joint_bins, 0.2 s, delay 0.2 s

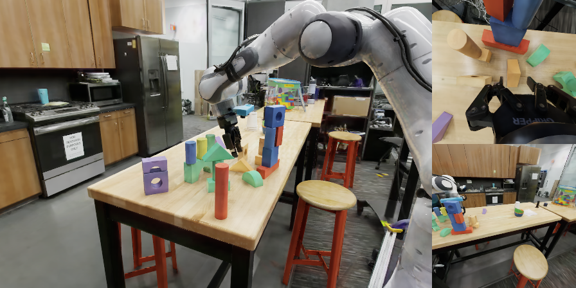R joints -8 34 -7 -84 -7 102 -32, 605 -192 72, -32 -12 -94, -33 94 -1, 66. Camera 88 582 399, 60 -74 -30, -77 -63 1

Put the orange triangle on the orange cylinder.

128 128 128 123 128 133 128 191
